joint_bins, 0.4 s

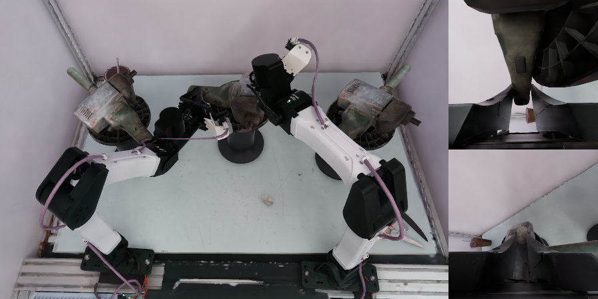R joints 33 97 89 -17 38 44, 450 -89 305, 94 -8 -34, -24 -85 -46, 24. L joints -32 92 44 43 -2 81, 431 99 238, 89 -46 -6, -13 -12 -98, 39. Camera -192 -49 967, 52 8 -85, 8 -100 -4

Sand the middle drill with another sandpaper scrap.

134 119 118 129 131 128 0 128 128 128 128 128 128 0
